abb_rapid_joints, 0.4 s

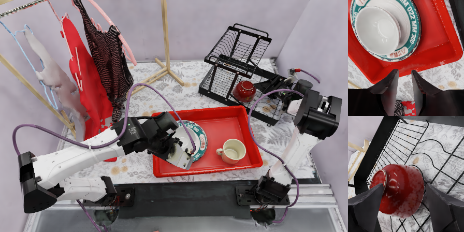R joints -26 125 65 42 -53 32, 503 -388 77, 86 47 -20, 20 -67 -72, 68. L joints -61 72 65 -58 7 58, 143 66 173, 11 -42 -90, -84 44 -31, 21. Camera -128 22 850, 52 2 -86, 0 -100 -3
T_ROB_R: MoveAbsJ [-26.4,125.5,64.6,41.9,-53.1,31.9], vmax, fine, tool0;
T_ROB_R: g_MoveTo 67.8;
T_ROB_L: MoveAbsJ [-60.9,72.1,65.2,-57.9,6.9,58.2], vmax, fine, tool0;
T_ROB_L: g_MoveTo 21.3;

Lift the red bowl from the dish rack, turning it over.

T_ROB_R: MoveAbsJ [-29.5,120.4,64.7,31.6,-56.4,28.2], vmax, fine, tool0;
T_ROB_R: g_MoveTo 65.6;
T_ROB_L: g_MoveTo 21.9;
